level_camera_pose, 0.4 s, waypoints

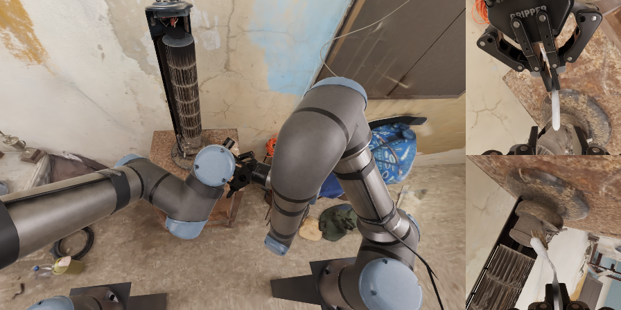R 34 663 396, -81 31 49, -37 38 -85, 9. L -3 584 367, 2 82 57, -55 49 -68, 35. Camera 1303, 6 84 54, 100 -7 0
R508666349419531549463538415009 L499646342502582557445549432035

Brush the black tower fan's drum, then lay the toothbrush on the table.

R509665350419529550461537416000 L500661352502581558444549433034
